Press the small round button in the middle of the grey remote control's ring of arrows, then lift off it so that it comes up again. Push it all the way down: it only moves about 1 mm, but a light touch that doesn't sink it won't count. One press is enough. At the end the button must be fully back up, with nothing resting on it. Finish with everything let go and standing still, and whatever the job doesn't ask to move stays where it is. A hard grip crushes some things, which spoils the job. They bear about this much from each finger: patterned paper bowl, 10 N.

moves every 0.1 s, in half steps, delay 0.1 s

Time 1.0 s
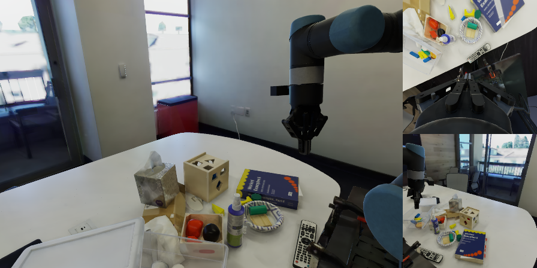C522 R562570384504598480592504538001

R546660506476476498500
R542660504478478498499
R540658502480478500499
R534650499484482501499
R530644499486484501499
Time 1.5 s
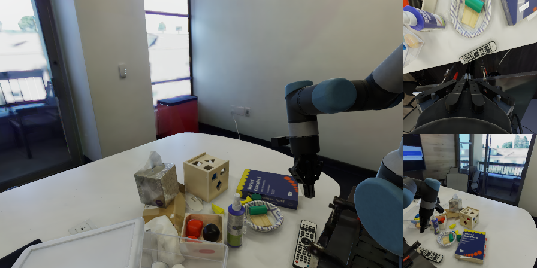C522 R572605387510593466584511553001

R520630496490492499499
R514620495492494499499
R507600493
R505586492
R503558492
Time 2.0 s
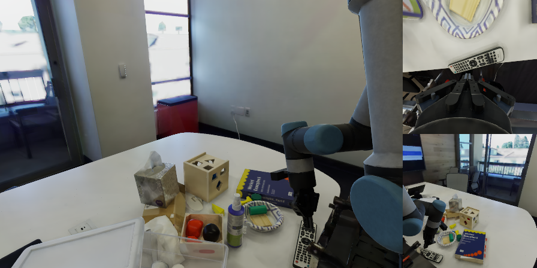C522 R575632388512591461581514558001

R503540492
R503518494
R503508494
R502502496
R502502496
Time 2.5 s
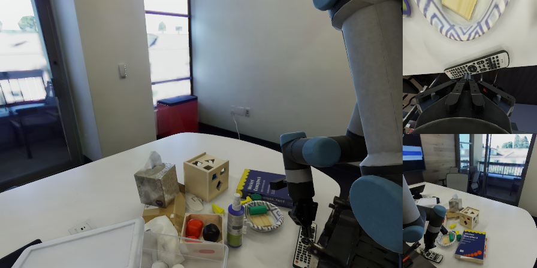C522 R575639387512591461581514557001

R502502496
R502500496
R500500496
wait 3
R500506498
R502512498
R502518500
R502518502
R502514502
R502512504
R502508504
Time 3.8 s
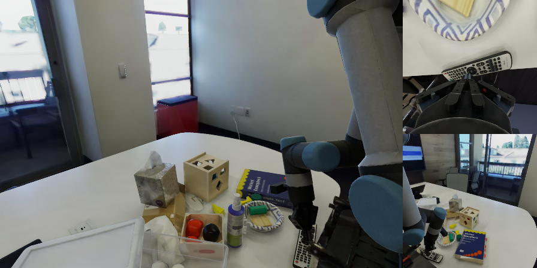C522 R575642387512591460581514557001

R502506502
R500504502
R500504502
R500504502
hold
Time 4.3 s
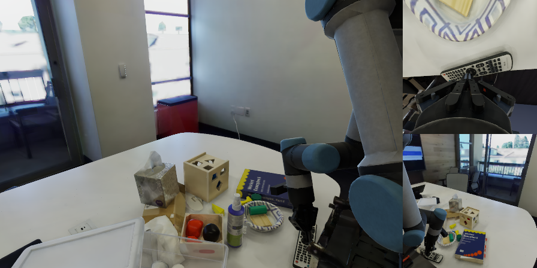C522 R576644387512591460581514557001

hold
R500502502
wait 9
R500502500
hold
hold
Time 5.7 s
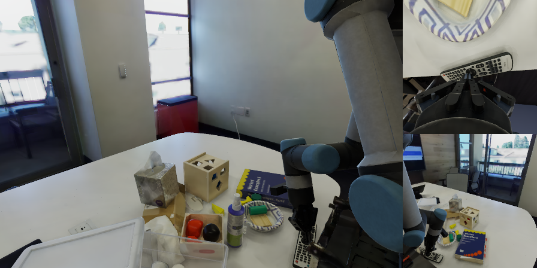C522 R576644387512591461581514557001

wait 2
R500488502
R500478504
R497452512498500500540
R494436520498500500540
R491418531500500500540
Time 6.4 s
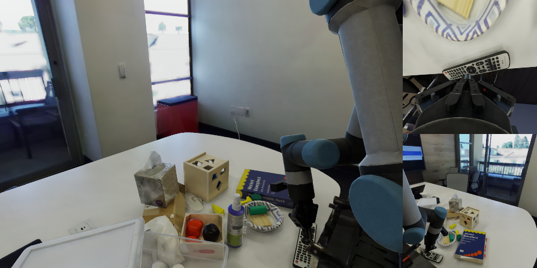C522 R576639388512591460581515557008

R487414537502500500540
R484414543502500500540
R484420545500500500540
R487440535500500500535
R490456525500500500523
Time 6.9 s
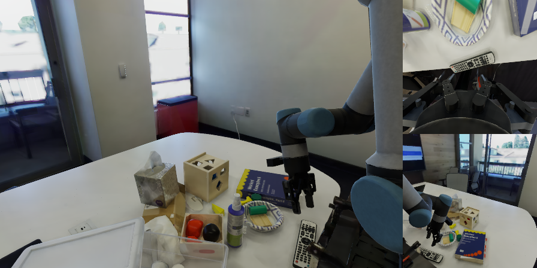C522 R573621397513591460581514557068

R493478511502500502511
R495488506
R498498500
R498498498
hold
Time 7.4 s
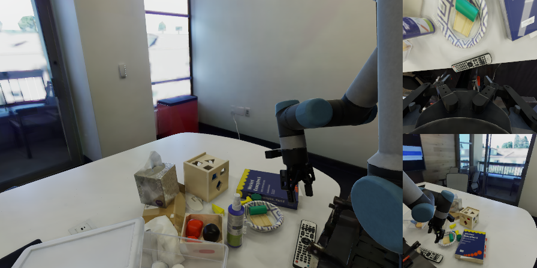C522 R572617400512591460581515557085

R498498496
hold
hold
hold
hold
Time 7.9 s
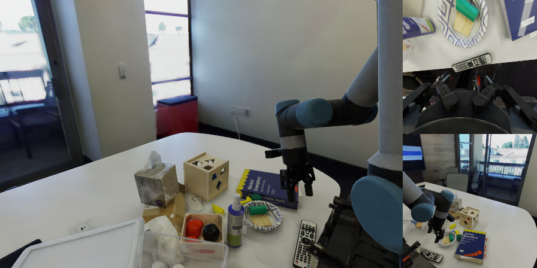C522 R572617399512591460581515557085

hold
hold
hold
hold
hold
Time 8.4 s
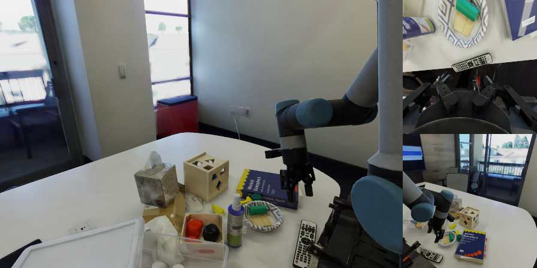C522 R572617399512591460581515557085

done
